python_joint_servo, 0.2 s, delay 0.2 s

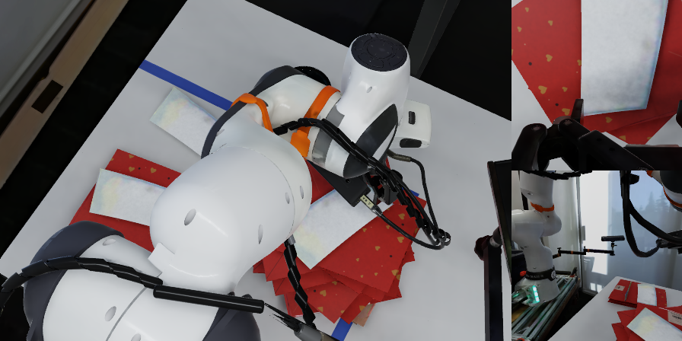R joints -19 17 -10 -113 -4 128 19, 516 -300 189, -9 -7 -99, 71 70 -11, 88. Camera 50 -183 1251, 40 5 -91, 12 -99 0
arm.servo_j([-0.328, 0.299, -0.174, -1.974, -0.070, 2.235, 0.330])
arm.gripper.move(0.088)

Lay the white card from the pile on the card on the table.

arm.servo_j([-0.323, 0.336, -0.184, -1.969, -0.090, 2.265, 0.375])
